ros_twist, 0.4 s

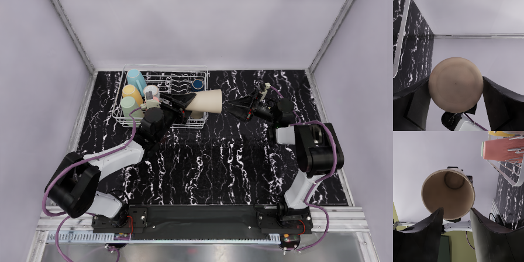R 362 -109 221, 42 90 9, -1 10 -100, 39. L 363 41 245, 89 -45 -8, 5 -8 100, 67. Camera -174 12 952, 50 1 -86, 0 -100 -1

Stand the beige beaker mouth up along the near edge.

right_twist: {linear: {x: -0.001, y: 0.000, z: 0.005}, angular: {x: 0.00, y: -0.01, z: 0.00}}
right_gripper: {position: 0.038}
left_twist: {linear: {x: 0.002, y: -0.001, z: 0.001}, angular: {x: 0.01, y: -0.01, z: 0.00}}
left_gripper: {position: 0.027}
